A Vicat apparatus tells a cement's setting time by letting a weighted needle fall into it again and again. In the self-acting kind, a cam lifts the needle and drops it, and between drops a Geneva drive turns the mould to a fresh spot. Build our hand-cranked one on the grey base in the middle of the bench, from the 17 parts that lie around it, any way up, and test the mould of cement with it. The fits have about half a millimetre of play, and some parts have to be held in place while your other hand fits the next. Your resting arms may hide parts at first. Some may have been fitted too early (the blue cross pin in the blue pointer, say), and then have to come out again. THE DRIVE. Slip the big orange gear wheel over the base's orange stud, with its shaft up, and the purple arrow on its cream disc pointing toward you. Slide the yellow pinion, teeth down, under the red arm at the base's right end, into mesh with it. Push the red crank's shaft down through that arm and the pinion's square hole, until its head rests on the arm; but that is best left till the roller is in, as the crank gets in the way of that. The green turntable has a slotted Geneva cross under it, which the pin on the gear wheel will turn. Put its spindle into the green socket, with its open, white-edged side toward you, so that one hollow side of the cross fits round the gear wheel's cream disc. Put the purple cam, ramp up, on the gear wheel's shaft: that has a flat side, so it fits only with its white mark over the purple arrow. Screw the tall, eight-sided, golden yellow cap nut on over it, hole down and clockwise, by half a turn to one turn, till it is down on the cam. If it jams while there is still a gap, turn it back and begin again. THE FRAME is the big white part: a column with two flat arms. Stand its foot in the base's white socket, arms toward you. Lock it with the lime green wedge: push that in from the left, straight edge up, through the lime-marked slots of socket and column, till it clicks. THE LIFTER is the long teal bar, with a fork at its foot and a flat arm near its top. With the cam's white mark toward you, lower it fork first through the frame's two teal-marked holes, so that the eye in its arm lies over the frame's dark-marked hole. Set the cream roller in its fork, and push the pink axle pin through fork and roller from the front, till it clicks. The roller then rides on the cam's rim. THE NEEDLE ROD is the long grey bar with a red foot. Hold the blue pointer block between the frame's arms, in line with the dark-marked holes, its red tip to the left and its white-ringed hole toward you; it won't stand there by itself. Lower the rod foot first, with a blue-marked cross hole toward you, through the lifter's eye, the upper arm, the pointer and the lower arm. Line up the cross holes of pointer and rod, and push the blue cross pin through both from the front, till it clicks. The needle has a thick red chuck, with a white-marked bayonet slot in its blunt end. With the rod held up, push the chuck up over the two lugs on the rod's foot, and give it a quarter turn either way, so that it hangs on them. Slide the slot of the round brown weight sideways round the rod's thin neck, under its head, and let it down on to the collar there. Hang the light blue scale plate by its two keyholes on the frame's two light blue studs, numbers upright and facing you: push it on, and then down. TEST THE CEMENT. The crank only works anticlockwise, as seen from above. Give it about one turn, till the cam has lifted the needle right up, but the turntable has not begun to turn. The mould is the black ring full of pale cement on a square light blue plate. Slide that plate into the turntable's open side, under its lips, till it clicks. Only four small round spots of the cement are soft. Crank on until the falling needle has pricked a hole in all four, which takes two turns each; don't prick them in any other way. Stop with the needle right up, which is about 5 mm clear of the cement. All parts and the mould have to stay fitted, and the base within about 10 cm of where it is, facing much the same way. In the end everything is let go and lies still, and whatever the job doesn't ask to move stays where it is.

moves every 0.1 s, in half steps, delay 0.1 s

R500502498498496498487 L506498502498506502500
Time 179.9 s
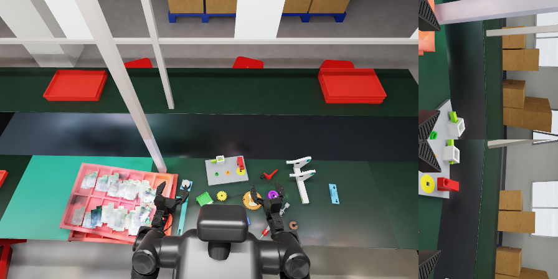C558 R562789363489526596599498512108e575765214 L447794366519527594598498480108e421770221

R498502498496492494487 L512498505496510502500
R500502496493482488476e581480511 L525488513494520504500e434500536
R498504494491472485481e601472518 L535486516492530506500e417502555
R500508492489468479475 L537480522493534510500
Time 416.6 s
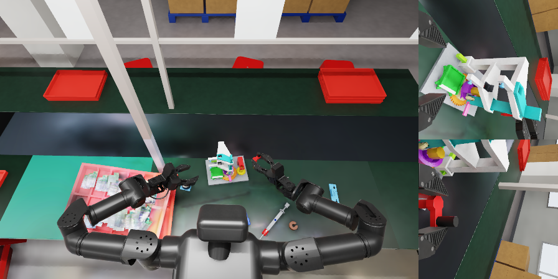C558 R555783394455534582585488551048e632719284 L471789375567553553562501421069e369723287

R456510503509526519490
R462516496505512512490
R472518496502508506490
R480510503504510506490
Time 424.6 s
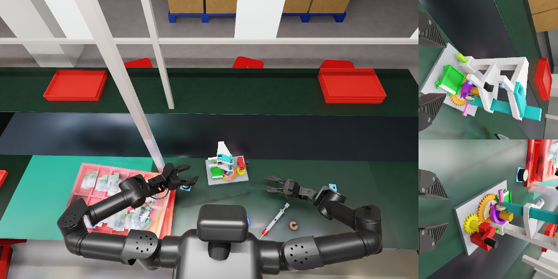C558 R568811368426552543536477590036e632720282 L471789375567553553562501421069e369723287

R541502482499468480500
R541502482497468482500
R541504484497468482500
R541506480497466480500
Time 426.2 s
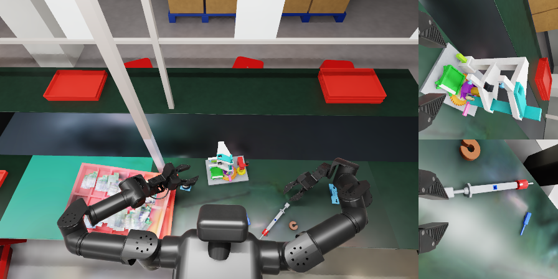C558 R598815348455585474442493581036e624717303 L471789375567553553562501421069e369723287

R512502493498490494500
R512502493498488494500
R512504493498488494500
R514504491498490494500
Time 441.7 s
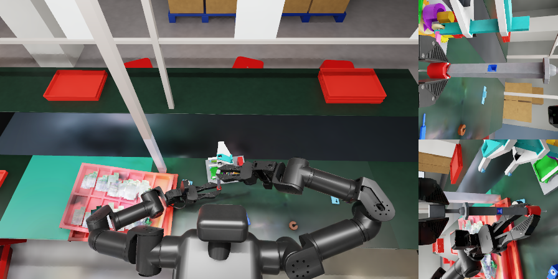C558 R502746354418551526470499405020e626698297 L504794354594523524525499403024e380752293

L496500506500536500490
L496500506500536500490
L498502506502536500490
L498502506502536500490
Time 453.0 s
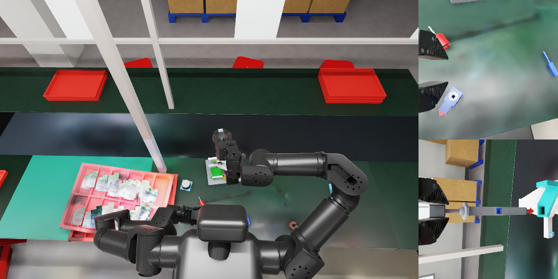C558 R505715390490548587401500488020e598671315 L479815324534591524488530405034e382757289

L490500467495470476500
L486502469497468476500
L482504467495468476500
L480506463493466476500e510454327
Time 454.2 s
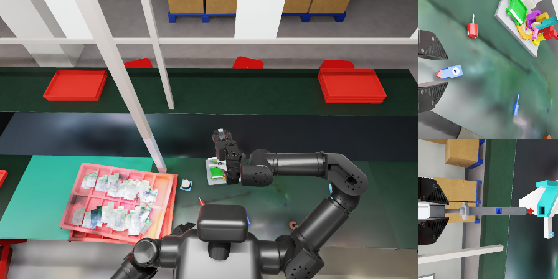C558 R505715390490548587401500488020e598671315 L473814307553570548559510420034e394733213

L489508487498490494500e527482474
L491506488498490496500
L493502488498486492500
L493504482497486490500
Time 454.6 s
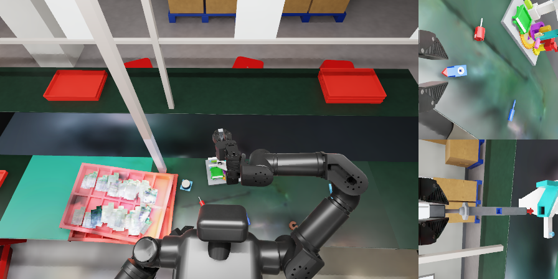C558 R505715390490548587401500488020e598671315 L472815305553568551565506425034e399728208

L493504482497486490500
L495504486498490492500
L500504492498494496500
L500502496
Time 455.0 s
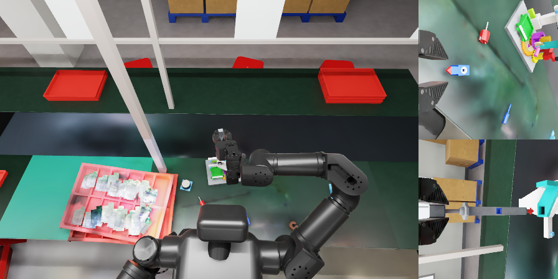C558 R505715390490548587401500488020e598671315 L471815302553564555572500431034e403725205

hold
hold
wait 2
L506504506
L511506511
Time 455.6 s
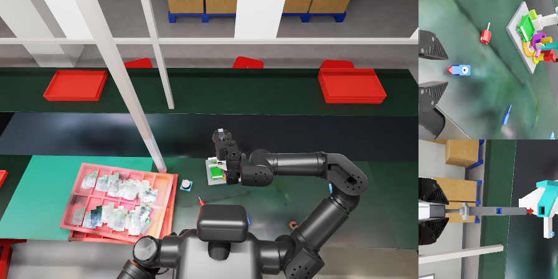C558 R505715390490548587401500488020e598671315 L471816302552565555573500431034e403725205

L519512523
L528518532
L530518534
L528518528
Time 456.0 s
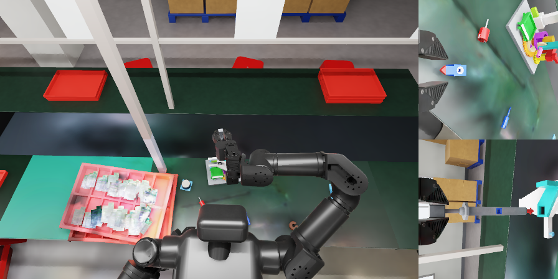C558 R505715390490548587401500488020e598671315 L475819306552565555573500432034e404733206

L521520523
L517520519
L509512512
L504502506
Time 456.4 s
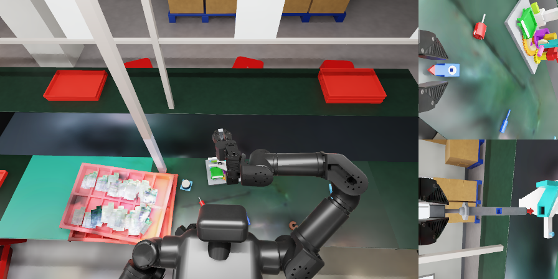C558 R505715390490548587401500488020e598671315 L479823310553564556573500432034e405742209

L500502502500500502467
L500500502500500502467
L500498502500500500477
L500498502500502500486
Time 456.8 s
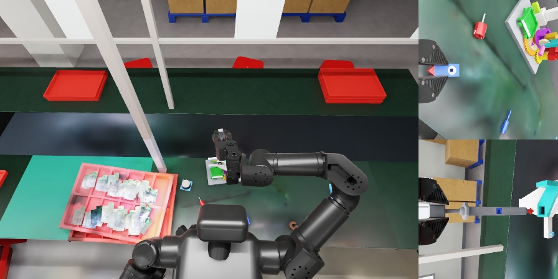C558 R505715390490548587401500488020e598671315 L479823310552565555573500432015e405743209

L500498502502502500486
L498500500502500500486
L498496498
L498492498
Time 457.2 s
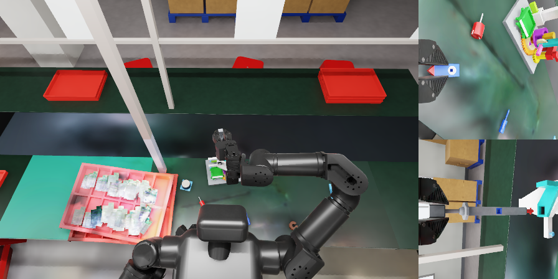C558 R505715390490548587401500488020e598671315 L479822311553564556573500431015e404743209

L500474502
L500462500
L502450500
L500446500
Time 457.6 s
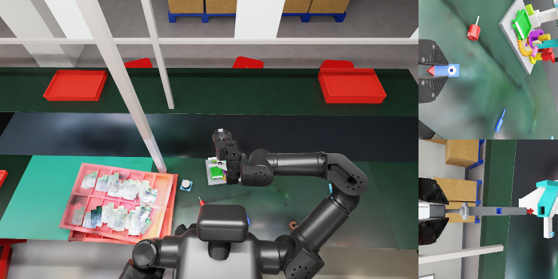C558 R505715390490548587401500488020e598671315 L479817311552565556573500432015e404740208

L500466500
L502488500
L502500498
hold
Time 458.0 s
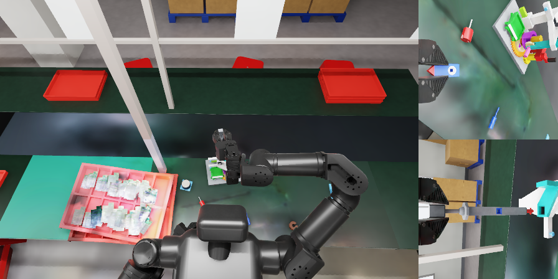C558 R505715390490548587401500488020e598671315 L479812311552565556573500431015e404736207

hold
R500514500498500500490 L502490508504502502490
R500528500 L505482516508504504490
R500522498 L508466536516506507490
R498510498 L509454548523508513490
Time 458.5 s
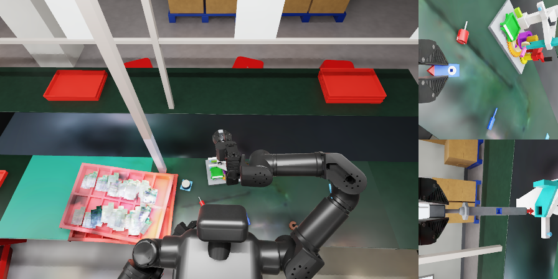C558 R505717390490549587401500488020e598672316 L479809313552564557571505430015e403738208

L510462537518508507490
L512460537518508507490
L509456548523510513490
L510456541520508507490e495532520
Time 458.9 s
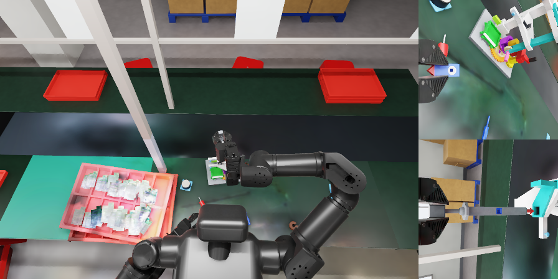C558 R505718390490549587401500488020e598672316 L480802322550559563566521428015e399743213

L511460543523508509490e497536524
L511460553529510514490
L512470535518508507490
L510478535518508507490
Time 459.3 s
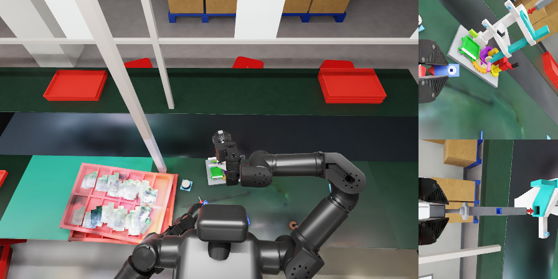C558 R505718390490549587401500488020e598672316 L482795331549552569560538429015e397750219

L509476550527512514490
L509476558533512516490e495546546
L511480557533512516490e500542542
L509488556529512516490
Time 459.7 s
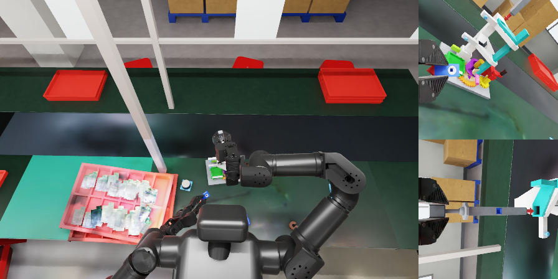C558 R505718390490549587401500488020e598672316 L483789341550542575549558435015e394758228

L509488556531514516490
L509492556531514516490
L507498556531512516490
L507496556533512516490e495524550
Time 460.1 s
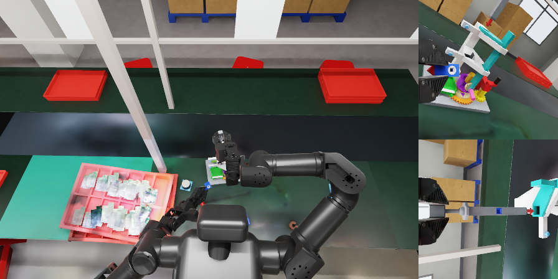C558 R505718390490549587401500488020e598672316 L485786353553531579536576446015e392764239

L507498554531512516490e495522550
L505500556531512516490
L505498556531512516490
L505498556531512518490
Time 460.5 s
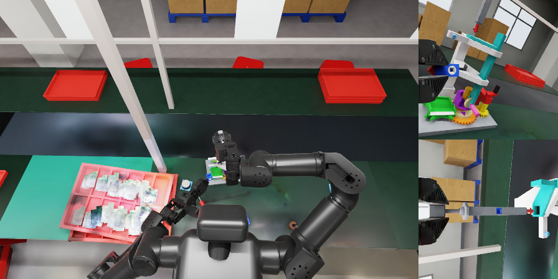C558 R505718390490549587401500488020e598672316 L487785364558518580522590463015e391768250

L505498556531512518490
L502500534519506509490
L502500530516506507490
L508500530519508511490
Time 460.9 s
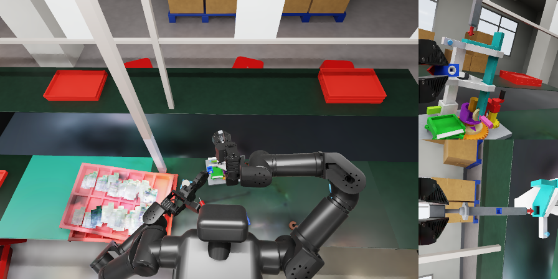C558 R505718390490549587401500488020e598672316 L488785373562510578511597480015e390770260

L502500536519506511490
L503500520510504505490
L501502516508504506490
L503500516510504505490
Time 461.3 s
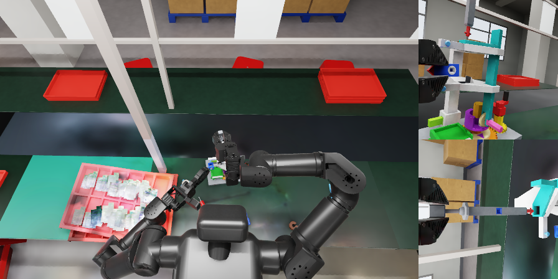C558 R505718390490549587401500488020e598672316 L489784378564505577504599490015e390771265

L501500518510504505490
L503500516508504504490
L501500516508504504490
L501500514508504506490
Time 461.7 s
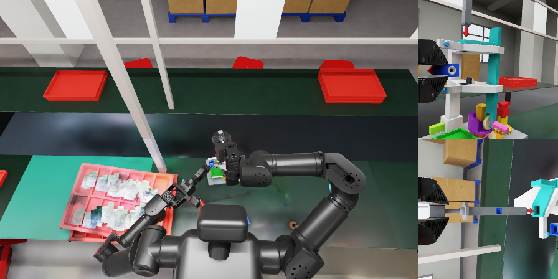C558 R505718390490549587401500488020e598672316 L489784381566502575501600497015e390771269

L501500514508502506490
L500500508
hold
hold
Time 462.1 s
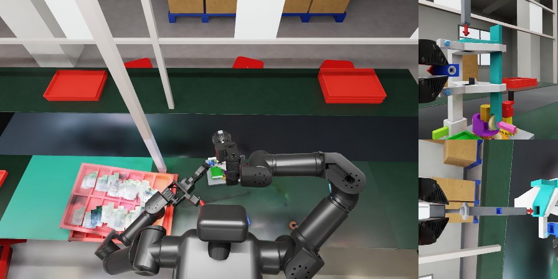C558 R505718390490549587401500488020e598672316 L489784383567500574498600501016e391771271

hold
L516500501
L530500502
L532502504
L526502504
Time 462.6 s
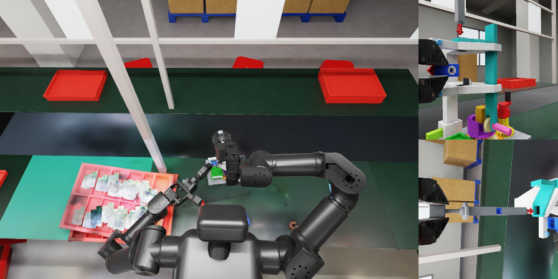C558 R505718390490549587401500488020e598672316 L493784383567500574498600501016e393773272

L520502503
L512500501
L510502503
L510502503498500500490
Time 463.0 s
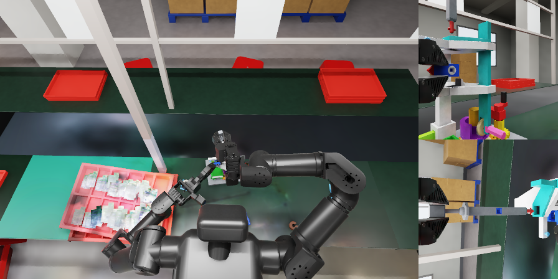C558 R505718390490549587401500488020e598672316 L497784384567500574498600501016e396776273

L512502503
L512500503
L514500503
L508502502
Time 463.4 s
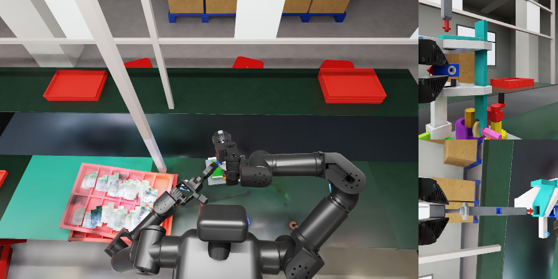C558 R505718390490549587401500488020e598672316 L500784384568500574499600501016e398777274

hold
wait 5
R502502498
R502504496
R502512498
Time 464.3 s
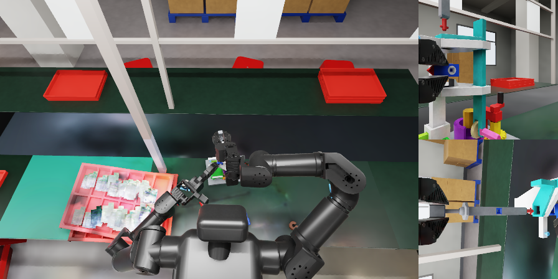C558 R505718390489549587401500488020e598672316 L501784384567501574498600501016e399777274

R502518500
R502524500
R502524498
R502526498
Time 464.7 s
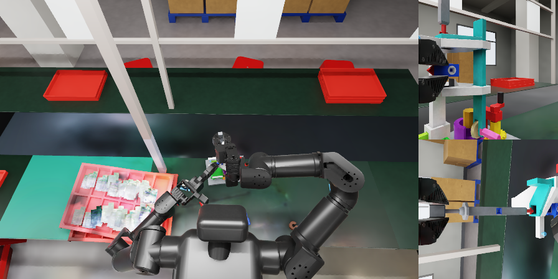C558 R505721390489549587401500488020e598673317 L501784384567501574498600500016e399777274

R502526498
R500524498
R500520498
R500518498
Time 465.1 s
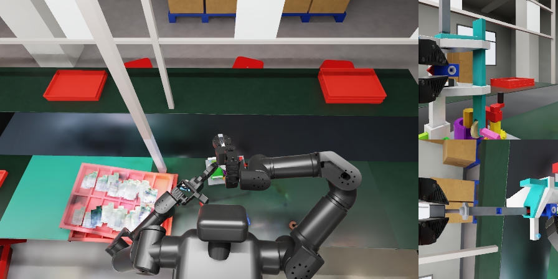C558 R505725390490549587401500488020e598675318 L501784384567501574498600500016e399777274

R500516498
R500516498
R500516498
R500512498
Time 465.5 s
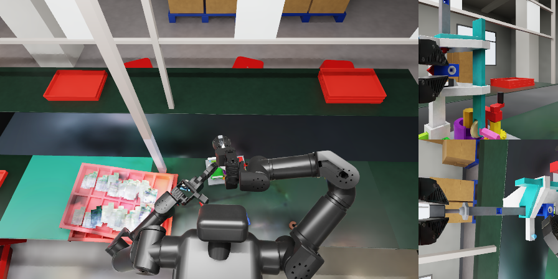C558 R505728390489549587401500488020e597676319 L501784384567501574498600500016e399777274

R500506498
hold
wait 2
R498502498
R496502496
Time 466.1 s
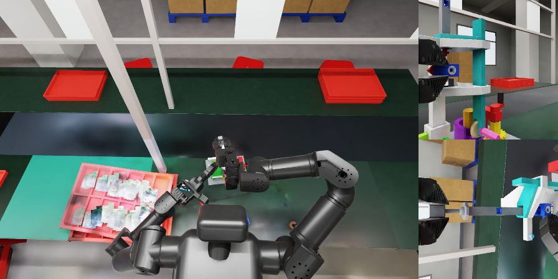C558 R505729390489549587401500488020e597676320 L501784384567501574498600500016e399777274

R498512496
R498522498
R498530498
R498532496
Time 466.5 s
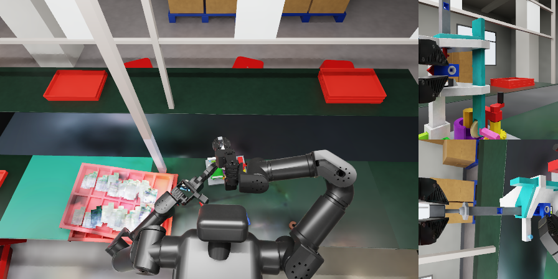C558 R505732390490548587401500488020e597677321 L501784384567501574498600500016e399777274

R498526498
R498522498
R498520498
R498518496 L502494500
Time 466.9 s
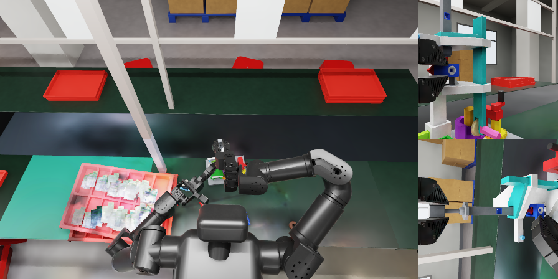C558 R505736390490549587401500488020e596679322 L500785384567501574498600500016e399777274

R498518496 L502494500
R498516498 L502496500
R498514498
R498508498
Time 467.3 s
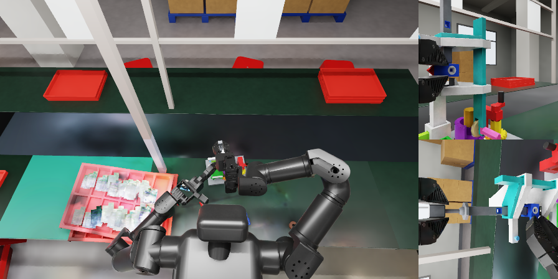C558 R505739389490549587401500488020e596681323 L500785384567501574498600500016e399777274

R496502498
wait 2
R498508498
R498514498
R498518498
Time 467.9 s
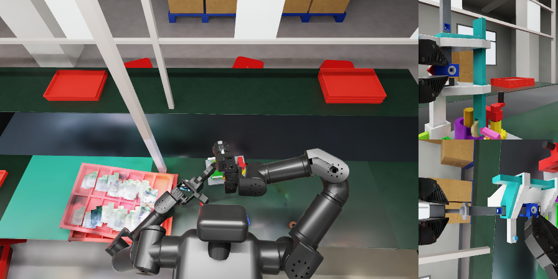C558 R505740390490549587401500488020e596681324 L500785384567501574498600500016e399777274

R498520498
R498522496500498498490 L502496498500500498514
R498522496 L500498498500500500514
R498520498 L500500500500500500512
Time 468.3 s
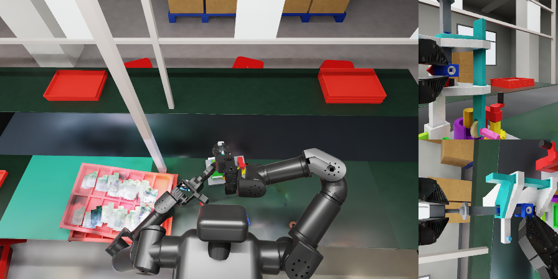C558 R505744389490548587401500488020e595683325 L501784384567501574499600500020e399777274

R500520500 L498504500500500500505
R500510500 L498504500
R502510500 L498504502
R502512500 L498504500
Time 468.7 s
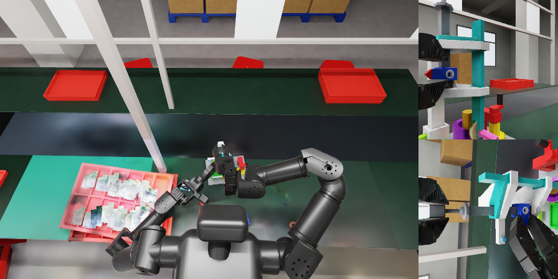C558 R505747389489549587401501488020e594684326 L501784384568500574499600501028e399777274

R500512500 L498504500
R500512500
R500514500
R500512500
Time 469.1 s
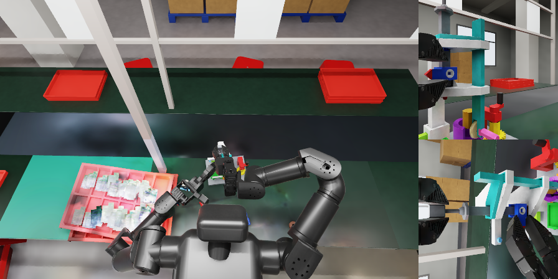C558 R505749389489549587401501488020e594686327 L501784384568500574499600500028e399777274

R500506502
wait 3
R500500500
R498502500
R498514500
R500524500
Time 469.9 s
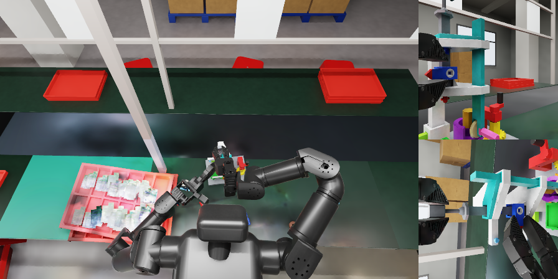C558 R505750389490548587401501488020e593687327 L501784384567500574499600500028e399777274

R500530498
R500526498
R500522498
R500512498
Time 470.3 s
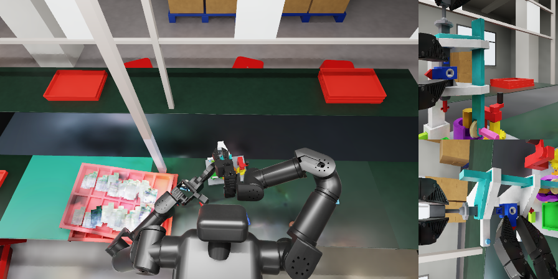C558 R505754390490548587401501488020e593689329 L501784384567500574499600500028e399777274

R498512500
R498514500
R500516498
R500516498
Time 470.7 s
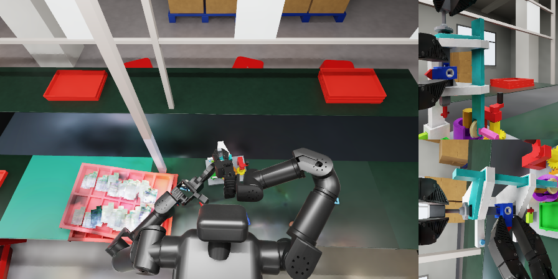C558 R505757390490548587401501488020e592690330 L501784384567500574499600500028e399777274

R498510498
R498504498
hold
hold
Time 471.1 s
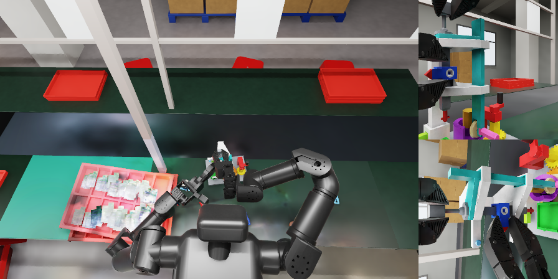C558 R505759390490548587401501488020e592691330 L501784384567500574499600500028e399777274

R500500500498500500514
R500500500498500500512
R500500500500500500510
hold
hold
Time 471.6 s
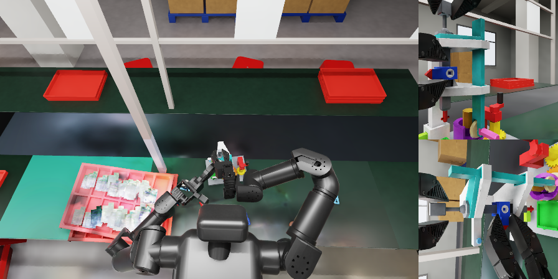C558 R504759389489549587401500487030e592691330 L501784384567500574499600500028e398777274

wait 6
R502496492 L492500492
R503490484 L485500485
R504480464 L470498468496500498500
R507472447 L455498455494498496500
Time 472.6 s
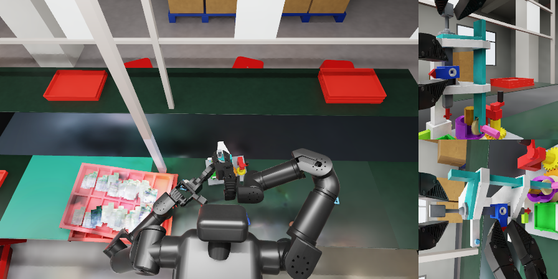C558 R505759388490549586401501488031e592691330 L499785383567501574499600500028e397776273

R500480464 L470498470
R508506465500498500500 L487500489490498495500
R521526455498498500500 L488498499481496489500
R527542444494498498500 L486500499477496489500
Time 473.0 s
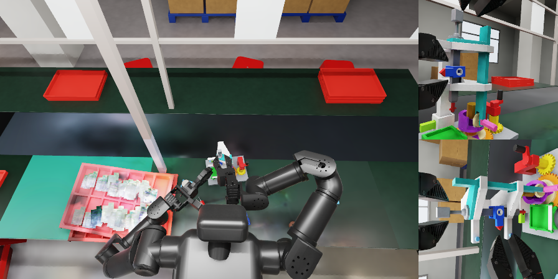C558 R507757378490549587401501488031e595691328 L493785377566503575503600493028e392772267

R529544448 L488500499477496489500
R527548448494498500500 L488500499479494489500
R529552446492498500500e510522499 L488500499479494489500
R518530469e500506502 L494498498488498493500
